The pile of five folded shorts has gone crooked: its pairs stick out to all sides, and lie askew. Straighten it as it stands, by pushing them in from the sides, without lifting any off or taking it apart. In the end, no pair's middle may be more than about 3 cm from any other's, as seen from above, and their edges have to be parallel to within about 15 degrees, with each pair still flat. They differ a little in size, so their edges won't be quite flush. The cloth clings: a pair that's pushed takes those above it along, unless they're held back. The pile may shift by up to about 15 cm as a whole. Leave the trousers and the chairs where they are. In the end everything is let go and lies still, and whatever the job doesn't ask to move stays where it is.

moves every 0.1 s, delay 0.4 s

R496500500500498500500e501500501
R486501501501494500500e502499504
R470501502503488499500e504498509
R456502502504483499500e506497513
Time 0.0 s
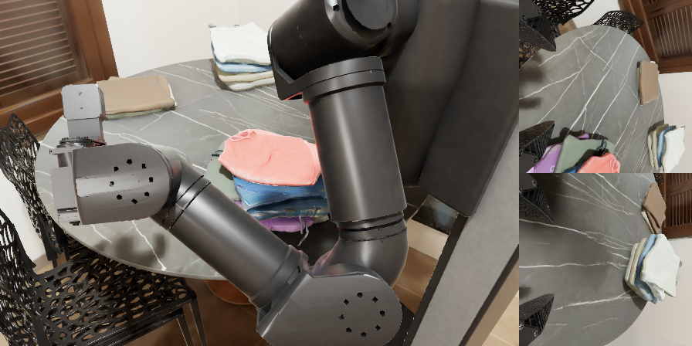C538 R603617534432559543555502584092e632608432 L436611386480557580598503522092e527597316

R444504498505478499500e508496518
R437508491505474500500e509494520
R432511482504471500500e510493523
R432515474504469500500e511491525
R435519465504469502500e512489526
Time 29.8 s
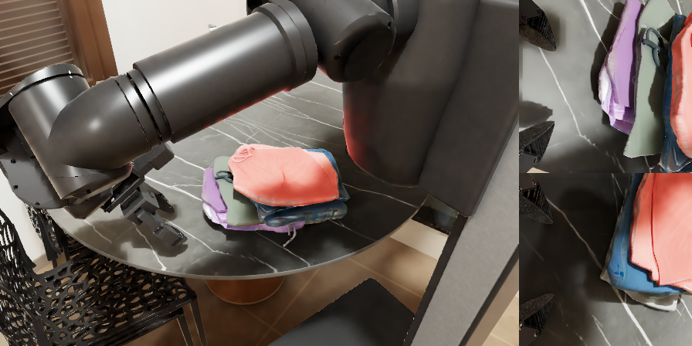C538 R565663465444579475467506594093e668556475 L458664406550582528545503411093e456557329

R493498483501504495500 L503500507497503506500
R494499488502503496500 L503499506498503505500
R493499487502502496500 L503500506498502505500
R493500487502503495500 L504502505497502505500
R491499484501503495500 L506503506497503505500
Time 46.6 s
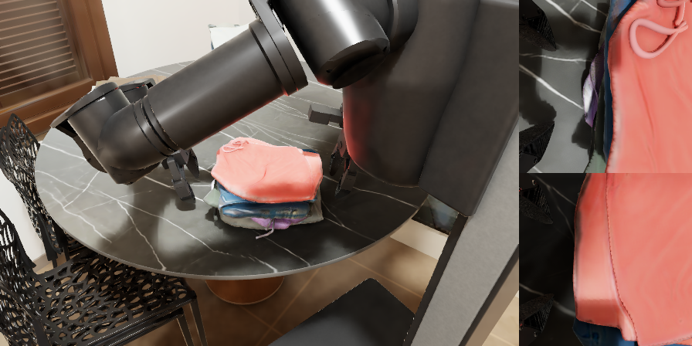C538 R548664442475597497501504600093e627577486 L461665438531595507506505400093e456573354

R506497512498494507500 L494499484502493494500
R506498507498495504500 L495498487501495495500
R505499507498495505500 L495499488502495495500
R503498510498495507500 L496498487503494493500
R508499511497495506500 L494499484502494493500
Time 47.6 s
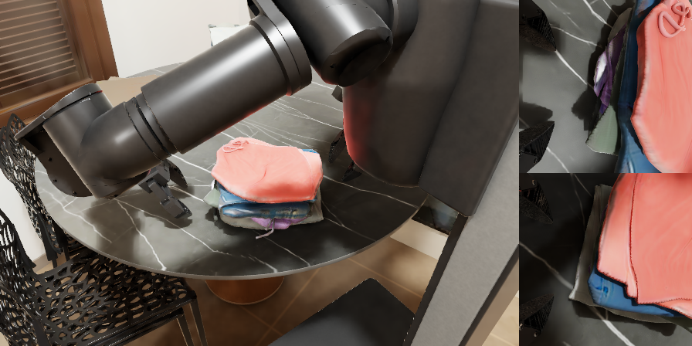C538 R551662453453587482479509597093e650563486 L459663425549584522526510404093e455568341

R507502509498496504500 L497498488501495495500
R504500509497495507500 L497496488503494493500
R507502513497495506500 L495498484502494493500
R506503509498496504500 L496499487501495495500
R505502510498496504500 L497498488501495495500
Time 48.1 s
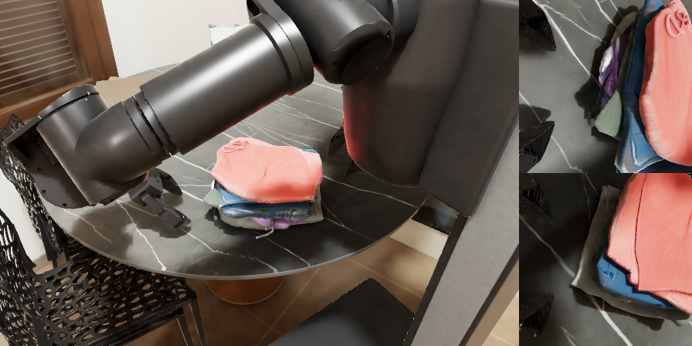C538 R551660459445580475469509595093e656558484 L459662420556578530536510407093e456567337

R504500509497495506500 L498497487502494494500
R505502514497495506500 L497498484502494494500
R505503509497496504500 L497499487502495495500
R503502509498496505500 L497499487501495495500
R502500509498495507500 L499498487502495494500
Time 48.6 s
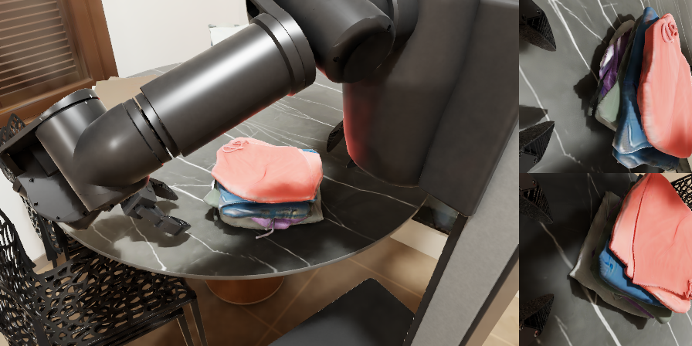C538 R552659464439571465459509591093e658557483 L459660414561569539546509411093e457567334

R503502512498495506500 L499498486502495494500
R502502510497496505500 L499499487501495495500
R501501509498497504500 L500499489501496495500
R501501508498497504500 L500499489501496495500
R500500507498497504500 L499499490501496496500
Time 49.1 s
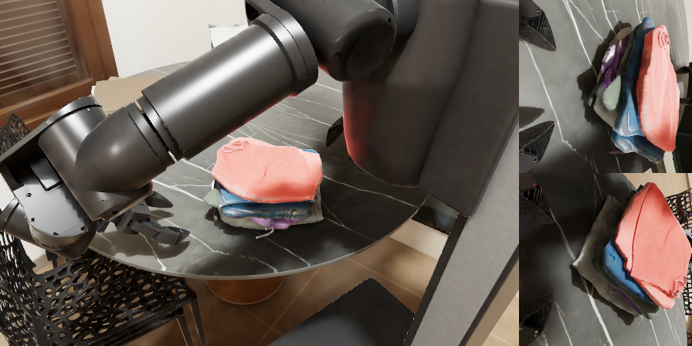C538 R553658470434562457449507586093e657559483 L459659407564560547555508417093e459567332

R501501506498497504500 L500499491501497496500
R500501505498497504500 L500499492501497496500
R500502505498498503500 L500500493501497497500
R500501504 L499500495
R500501503499499502500 L500499496500498498500
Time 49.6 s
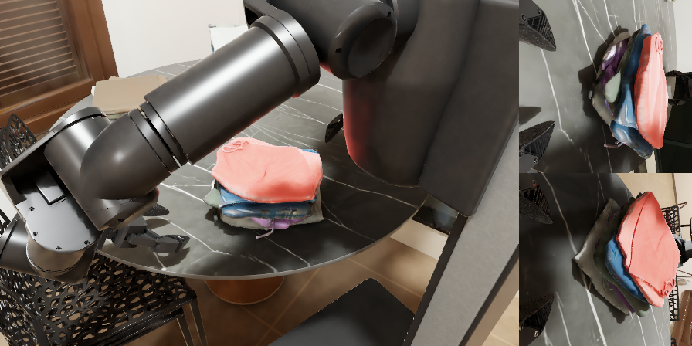C538 R553657475433555450443504582093e653563483 L459658402566553554561505421093e461569330

R499499502499498502500 L499498496501498497500
R500501502498498502500 L500499494
R499499503498499502500 L499499496500498498500
R500501503499499502500 L498498497501498498500
R499500502 L499499496501498498500
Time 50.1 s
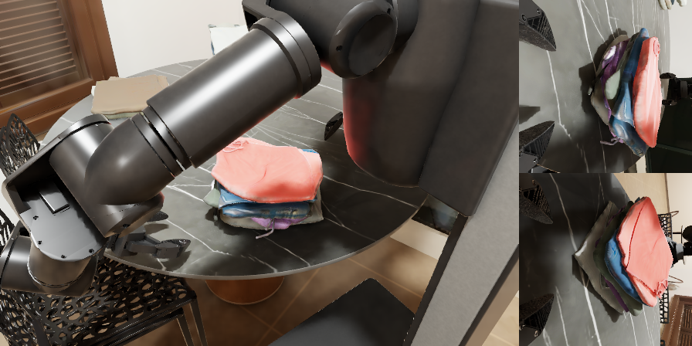C538 R553657478432550447439503579093e650567484 L460658400566549557564503424093e462571329

R499501502499499502500 L499499497
R499500502498498502500 L499499496500498498500
R500501502498499502500 L499498497
R499500503499499502500 L500499496501499498500
R500501502499498501500 L499498497501498498500e505505497
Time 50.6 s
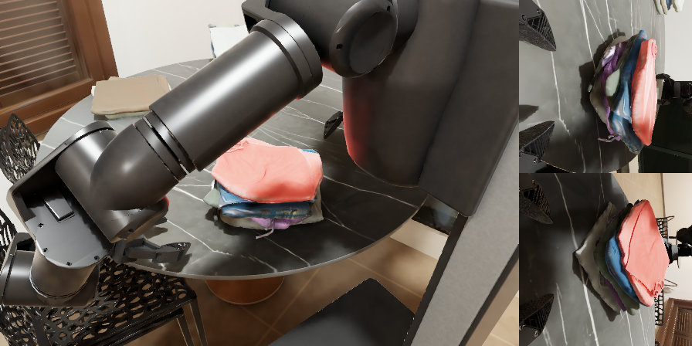C538 R553657480432547444437501578093e647569484 L460657397566545560567501425093e463572328

R499500503499499502500 L499499497501498498500
R499500502 L499498498
hold
L498499500
L498498500
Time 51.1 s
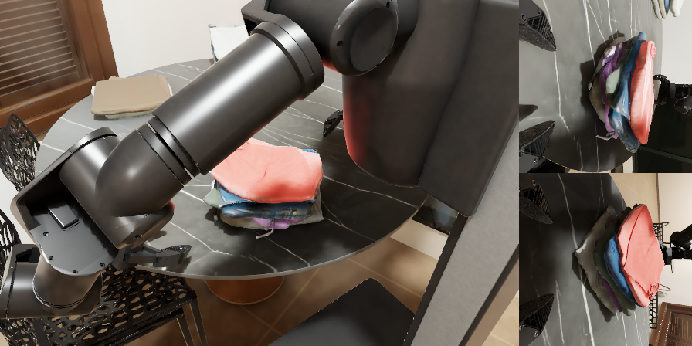C538 R553656481432544441434500575093e644572484 L460657395566542562569499427093e464574328

L498499500
hold
hold
hold
hold
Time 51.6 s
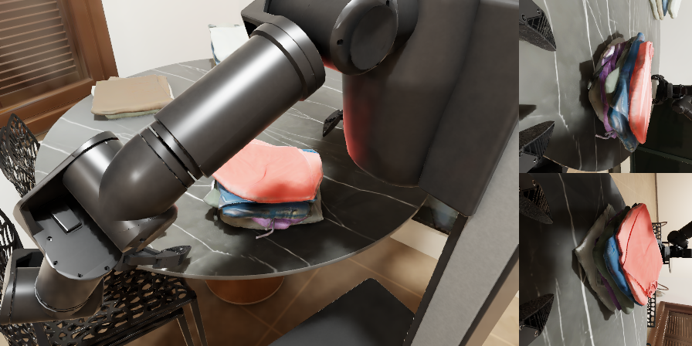C538 R553656482432543441435500576093e643573484 L460657395566541563569499428093e465574327

R494502501503497498500 L505500499499495501500
R489504502507494496500 L510501497497490501500
R483501503510494496500 L517503488495491500500
R488499503507496497500 L515502490496496499500
R490498503506496497500 L514502491496495499500
R489503504508495495500 L513503494497491500500
R484501503510494495500 L518504490496491500500
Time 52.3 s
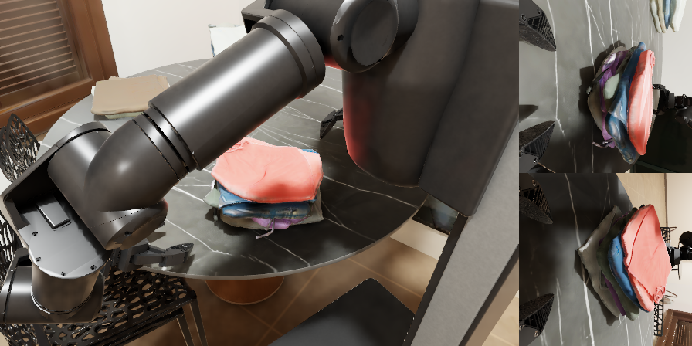C538 R551659482437550440431499572093e641572485 L461657396558544569576500436093e464568323

R488499501506496498500 L514503492497495500500
R489498501506496498500 L514502493497495499500
R489504502509495495500 L513503495496491500500
R482500501510494496500 L518503492495490500500
R488499500506496498500 L513501494497495500500
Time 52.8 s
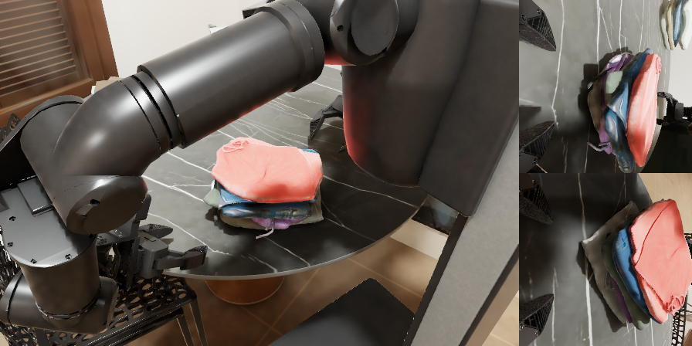C538 R545660482446562443425495565093e638568489 L466657393547547574585498447093e462558318

R489500501506496497500 L514502494497495499500
R489504502508495494500 L512503496496491501500
R483500499509493495500 L519503493496490500500
R489499500506496498500 L514501495498494499500
R490498499506496498500 L514502495497495499500
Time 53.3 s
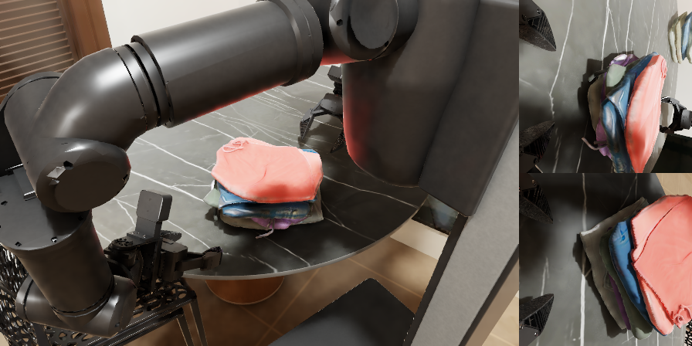C538 R541662483456573447419493559093e634566491 L471658392536551578592497460093e460550317

R489502501509495495500 L512503496496491501500
R483498498509493495500 L519502496496490500500
R484498498509493495500 L519502496496490500500
R485499499510494495500 L518501497496490500500
R486498497509494496500 L517501497497491499500
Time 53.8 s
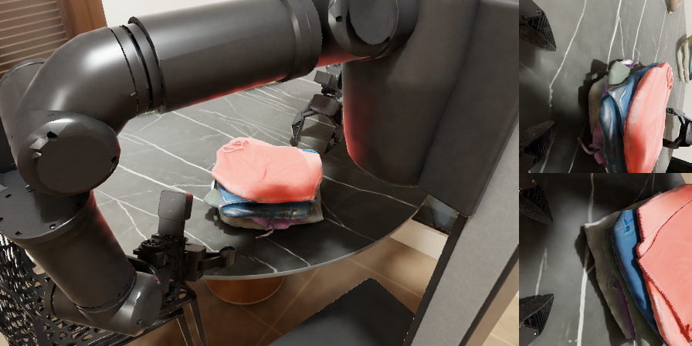C538 R536664483467583455414493551092e628564493 L476659391522556580597497475093e459546317

R490498498506495497500e487502500 L514501497498494499500
R492500500505496497500e488503499 L511502497498495500500
R491503499505497497500 L510501498498495500500
R491503498505497497500 L511501499498495500500
R493502500505497498500 L510501499498495500500
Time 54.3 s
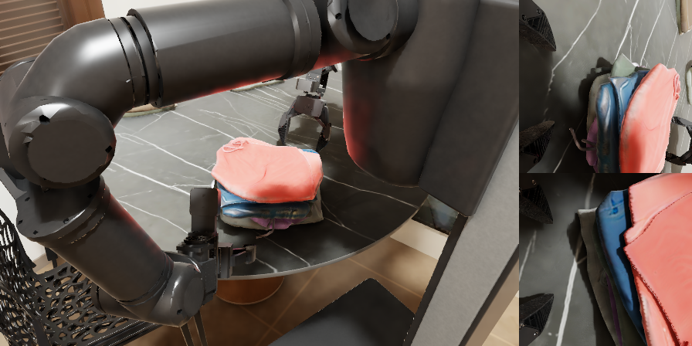C538 R529664482479592465409494540092e618563495 L483660390507560580600497494093e459544317

R494502501505497498500 L510501499498496499500
R494502500504497498500 L509501499498496499500
R494501500503498499500 L507501498499496500500
R496501502503499499500 L507501498499497500500
R496501502503499498500 L507502498498498500500
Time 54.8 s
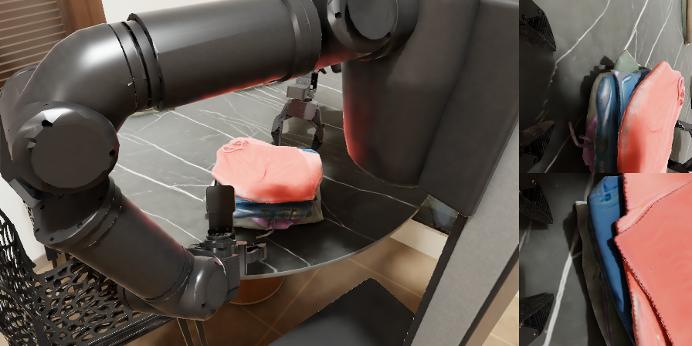C538 R526666481486595472406496535092e611564495 L486660390499563578600498503093e460546316

R495501501503498498500 L506501500499497500500
R495501502503498499500 L506500500499497500500
R496501502503499499500 L507501499499498499500
R497501502503499499500 L506500499499498499500
R496500501503498499500 L505501498499497500500
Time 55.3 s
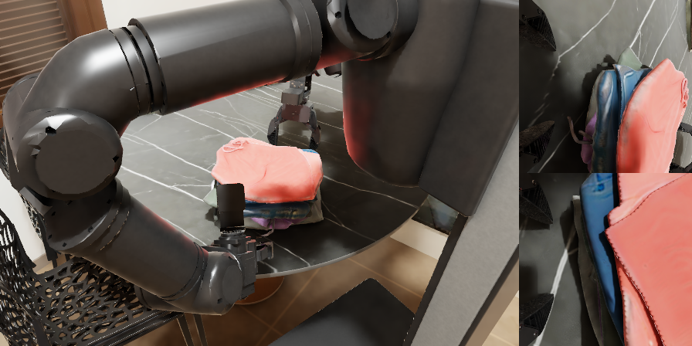C538 R523667480490597476405498531092e607564494 L488661390494564576600499509093e460547316

R496500501503499499500 L506501498499497500500
R495500501503499499500 L507501499498498500500
R496501501503498498500 L507501499499498500500
R496501501503498498500 L506500500499497500500
R496501502503499499500 L506501499499497500500
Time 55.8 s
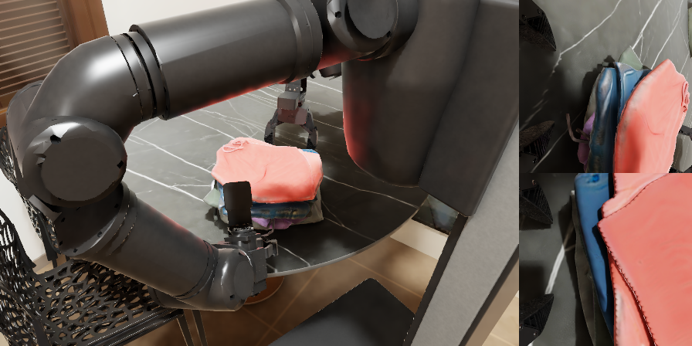C538 R522668479493598480404499528092e603564494 L490661390490565575599499515093e461548315

R497500503 L505500499
R498499503 L503501498
R499499503 L502500498
R499499502 L502500499
R499499502 L502500499
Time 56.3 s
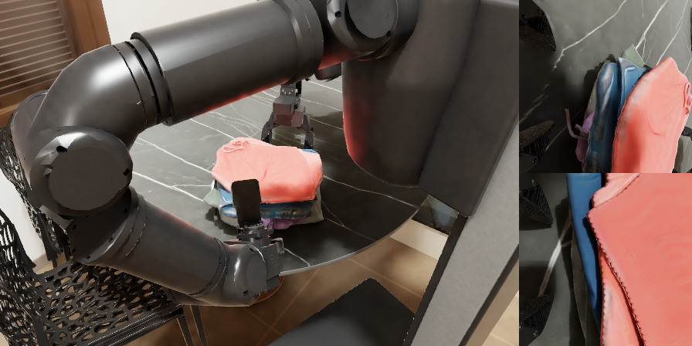C538 R520669479496599484403500526092e599564493 L492661391486566574598500519093e462550315

R499499502
R499499502
hold
hold
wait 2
R500500498 L500501506
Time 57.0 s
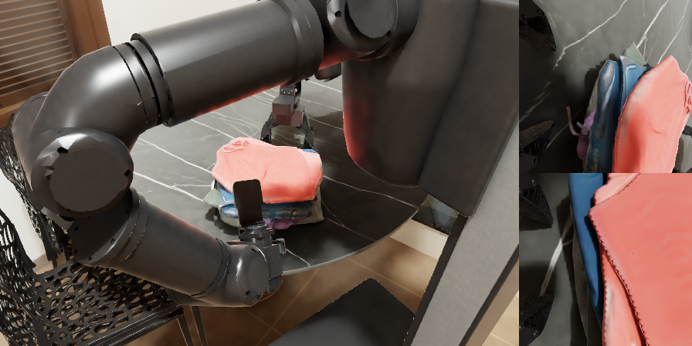C538 R520668479496599485403500526092e599564493 L492661390486566574598500519093e462550314

R500500495 L500501512
R500501493 L499499518
R500501494 L499498515
R500502494 L499499514
R500502493 L499500516
R500502492 L499499518
R500502493 L499498515
R500501495 L502498513
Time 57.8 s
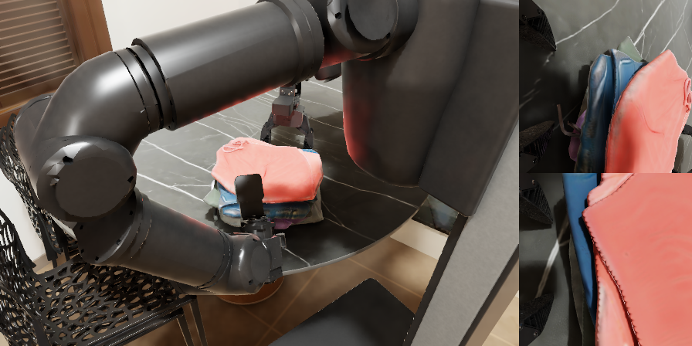C538 R520668478496599485403500526092e599564493 L493662395486567573598500519093e463552315

R500501496 L506499514
R500501496498501501500 L508498515
R500501496 L506498512
R501501497 L505498510
R500500497 L505498512
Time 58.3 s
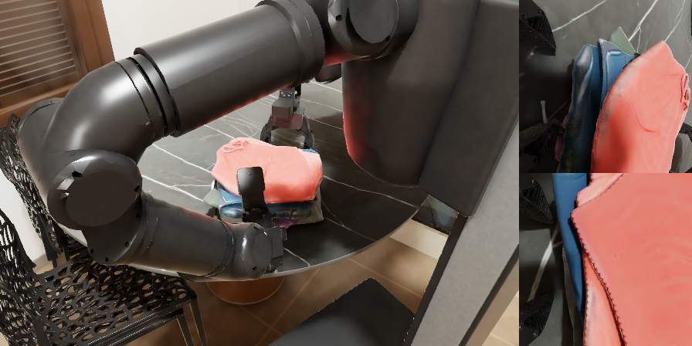C538 R520668476496599485403500526092e598565493 L494662401486567573598500519093e463554315

R500500497498501500500 L506496514
R500500497 L506495515
L504495514
R501501499 L501494513
R501501498 L502493513
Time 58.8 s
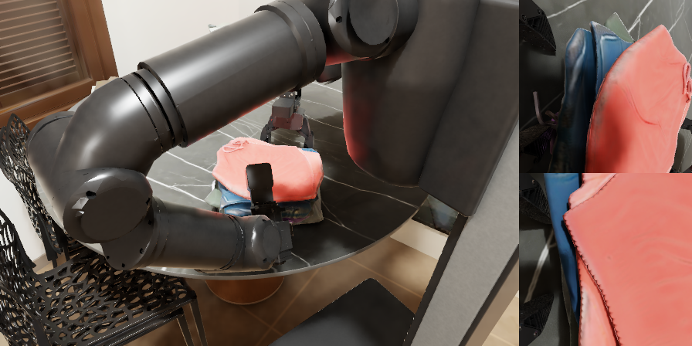C538 R519668475495598483404500527092e599565492 L497663404486568572598501519093e465558314

R501501498 L503493513503500499500
R501501498 L504492514503501499500
R501501497 L504492514503501500500
R500501497 L504492515503500499500
R500500497 L503492514503500499500
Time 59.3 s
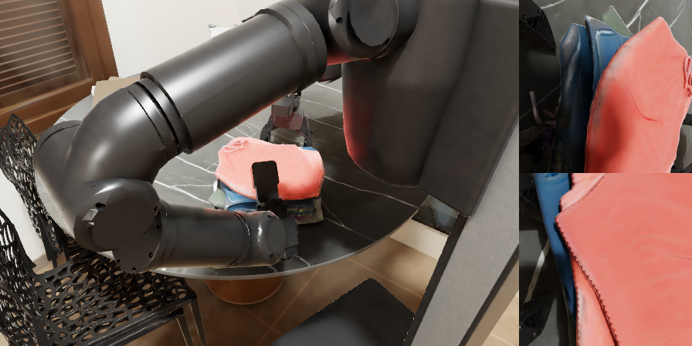C538 R519668475495598483404500527092e599565492 L500664405486569571598501518093e466560314

R500500497 L503491514504500499500
R500500497 L504491515504501499500
R500500497 L504491515504501500500
R500500498 L503491515504500500500
R499500498 L504491515504500499500
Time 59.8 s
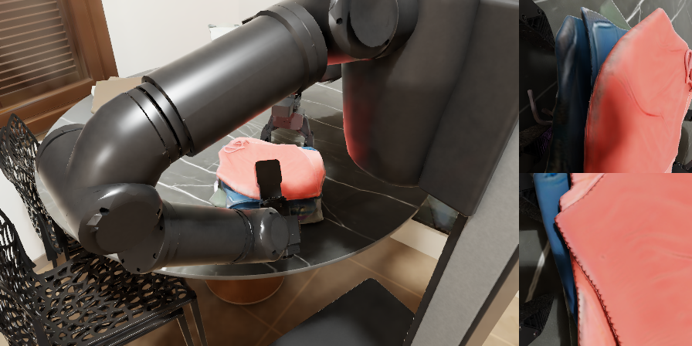C538 R520669475495598483404500528092e599565492 L502664406487569571599501517093e466561314

R499500497 L504490515503500499500
R499500497499499500500 L503490513501503499500
R499500497499498500500 L503491512500506498500
R498500497500496500500 L499492511497508499500
R498499498501496500500 L498493510493509499500
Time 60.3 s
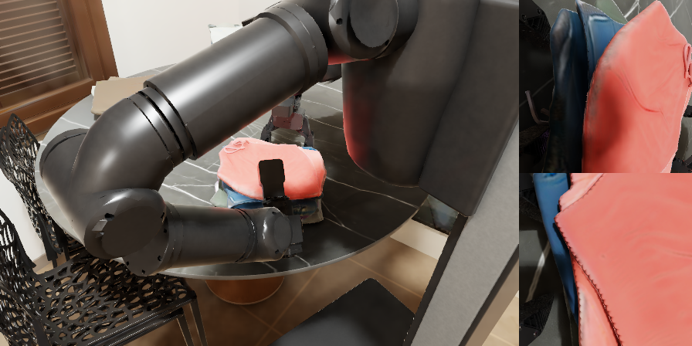C538 R520669475495598483404500528092e599565492 L503664407488569571599501516093e466562315

R498499500501496500500 L496492510493509499500
R497499500501495500500 L495493510493509500500
R498499501501497500500 L495493510497505501500
R498499502 L497492511
R498498502 L499494508
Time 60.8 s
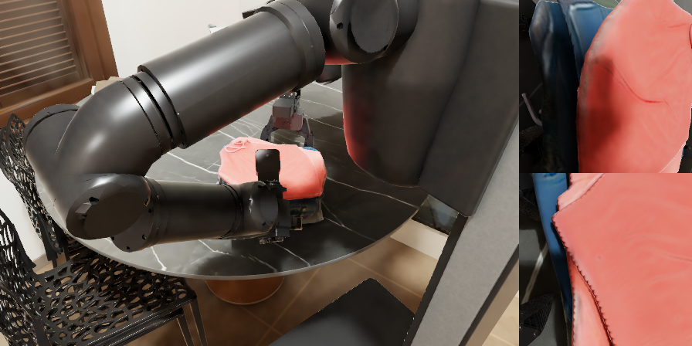C538 R520669474496598482403500524092e598565492 L504664408499577564600499503093e463558317

R498498502 L499495508
R498499502 L499495508
R498499502 L499495508
R499499502 L499495508
L499496507
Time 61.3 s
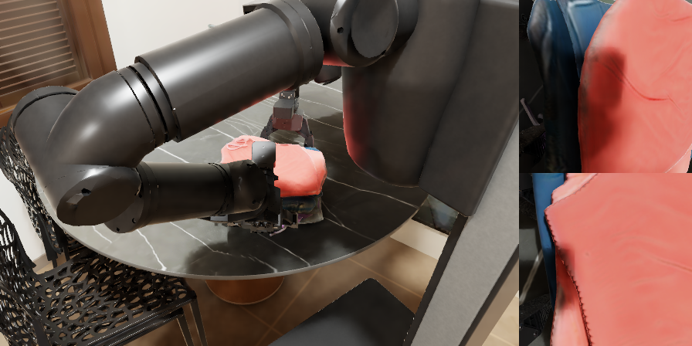C538 R519669474497598482402501521092e597565492 L503664408502581559600500497093e461556319

L500496507
L500496507
L499496506
L499496506
L499496506
L499496506
L499496506
L499496506
L499496506
R500500499500501500500 L502495510507497500500
R499500499500502500500 L504494513513494500500
R498500496500502500500 L508495511514493499500
R498500494499502500500 L508496509513492499500
R497500497501496500500 L505496505506496499500
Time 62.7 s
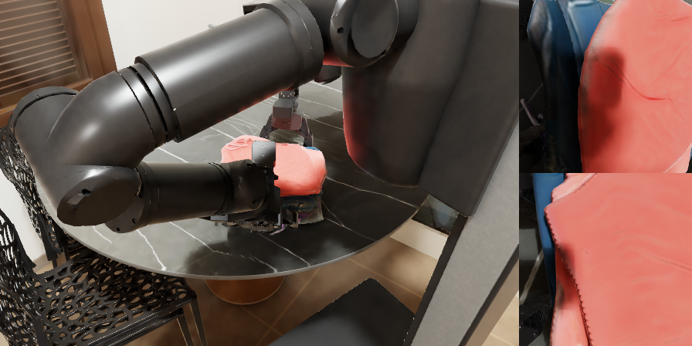C538 R519669475497599483402500521092e597565492 L503663409502580561600500497093e461557318

R495500502504491500500 L502497501500500498500
R494499507506489499500 L499497499497502499500
R495499512506489499500 L498499497496503500500
R494495512506491499500 L498500496494503500500
R494491510507492499500 L497501494492502500500
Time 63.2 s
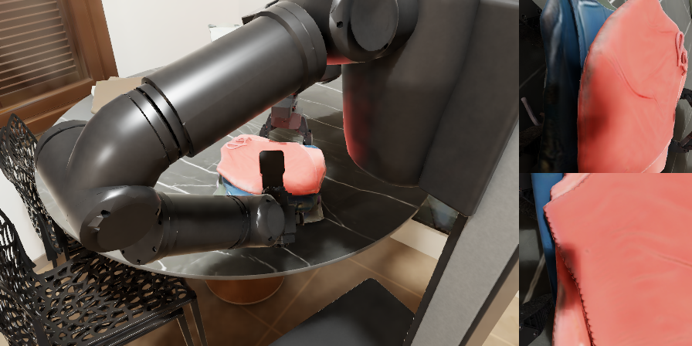C538 R518669476497599486402500520092e596564492 L505662412496569572600500506093e465561316

R493490506506492500500 L498501495493502500500
R493491504505492500500 L498502495493502501500
R493491504505492500500 L499502494492502501500
R491490503505492501500 L499501495492501500500
R495494502503496501500 L498501497496501500500
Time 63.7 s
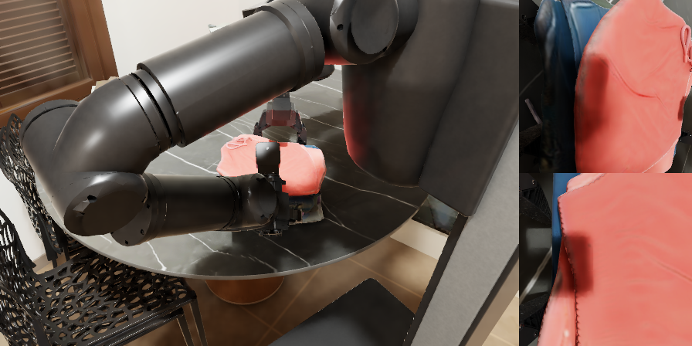C538 R515666479500600495400500502092e591561492 L505661411499575566600499502093e462558317

R497496503503496500500 L497501498497501501500
R496495504504495500500 L498502495495501501500
R494493504504495500500 L499501496495501500500
R495494503504495500500 L499501497495501500500
R497495503503496500500 L499501498496501501500
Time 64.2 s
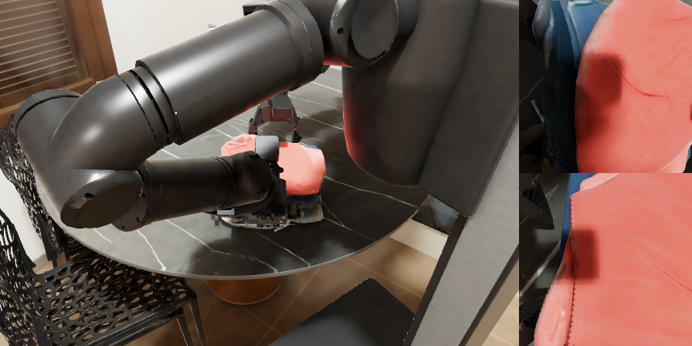C538 R512662480499600501400499490092e588557492 L505662409501582557600499500093e461557319

R497497500503497500500 L498501500497501501500
R497499499503498500500e498505498 L498500502496501500500
R497500497502498500500e498506497 L497500503496501500500
R497501495501498500500 L496499505498501501500
R497500495 L497499504498501501500
